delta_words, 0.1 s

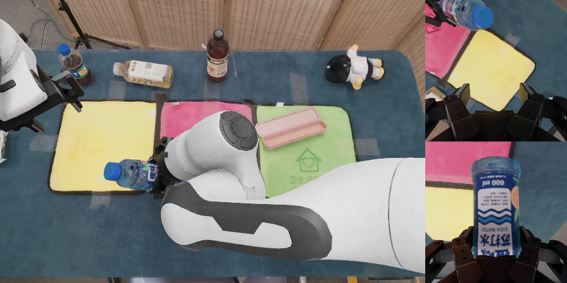R -133 686 174, -55 84 0, 6 4 -100, 59. L -292 520 249, 1 100 0, -82 0 -57, 69. Camera 836, 1 93 36, 100 -1 0

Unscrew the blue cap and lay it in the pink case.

R left 47 up 19 away 46 tipaway 1 cw 3 tipleft 13 close 39 L right 0 tipaway 0
